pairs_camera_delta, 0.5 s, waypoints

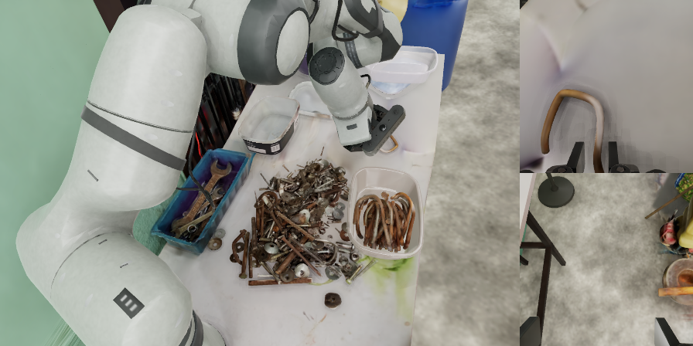R 539 -79 372, 32 24 92, 93 11 -35, 88. L 293 -82 950, 49 35 80, -64 77 5, 22. Camera 702, -16 -67 -72

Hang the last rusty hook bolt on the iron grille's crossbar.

L: position x=-2 y=-1 z=+1 rotation rx=-0.1 ry=-0.1 rz=-0.1 grip=-1
